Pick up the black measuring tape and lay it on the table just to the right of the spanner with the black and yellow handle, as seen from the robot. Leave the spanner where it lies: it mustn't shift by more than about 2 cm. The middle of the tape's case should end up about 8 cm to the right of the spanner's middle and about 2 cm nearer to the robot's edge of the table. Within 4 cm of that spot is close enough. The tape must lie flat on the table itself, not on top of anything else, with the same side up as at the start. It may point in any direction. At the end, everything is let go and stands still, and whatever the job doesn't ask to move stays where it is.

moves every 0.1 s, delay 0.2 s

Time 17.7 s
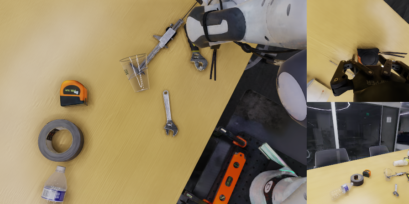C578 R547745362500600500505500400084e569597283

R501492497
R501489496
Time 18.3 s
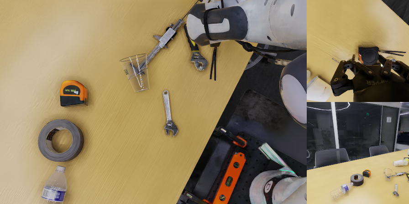C578 R546741363499600500505500400084e570595281

R505453493
R506449492
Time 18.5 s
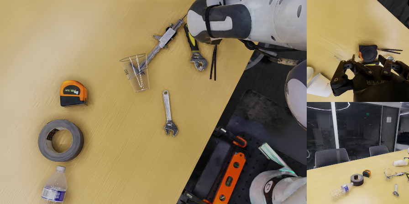C578 R545736363498600500505500400084e572593278

R507450492
R507452492499500497500
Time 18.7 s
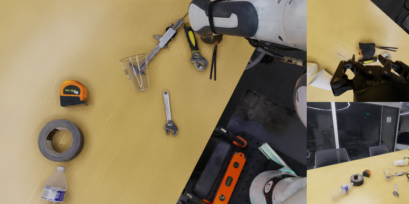C578 R545729363497600500506500400084e574590274

R507468492499501497500
R507484492499501497500
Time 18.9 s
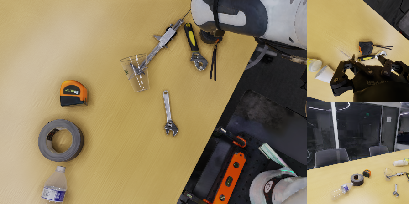C578 R545721363497600500506500400084e576587270

R507496493500501496500
R507504494499501496500
